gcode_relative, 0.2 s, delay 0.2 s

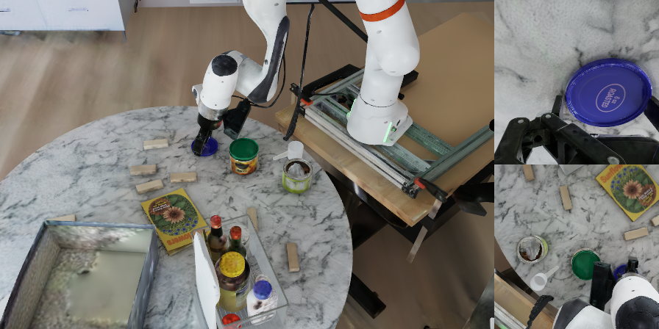R 452 -291 3, 12 -23 -97, 83 56 -3, 89. Camera 984 607 1018, -42 -54 -73, -78 62 0

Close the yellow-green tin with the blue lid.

G91 G1 X-0.4 Y-0.1 Z0.0 A0.1 B0.1 C-0.1 S88.6
